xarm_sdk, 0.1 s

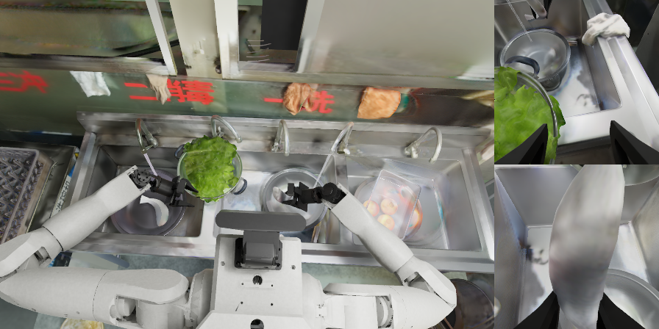R 414 -116 71, 9 77 -63, 100 -9 4, 29. L 368 235 165, -12 -82 -56, -98 18 -5, 55. Camera -27 22 1310, 43 1 -90, 4 -100 0
right.set_servo_cartesian([414.4, -116.1, 70.8, 176.5, -50.6, 87.5])
right.set_gripper_position(271)
left.set_servo_cartesian([368.4, 234.6, 165.0, -175.2, -55.7, -104.3])
left.set_gripper_position(519)

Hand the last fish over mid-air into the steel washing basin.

right.set_servo_cartesian([396.5, -101.9, 84.8, 178.8, -58.1, 84.5])
right.set_gripper_position(221)
left.set_servo_cartesian([358.3, 200.6, 176.4, -173.6, -61.3, -102.4])
left.set_gripper_position(517)
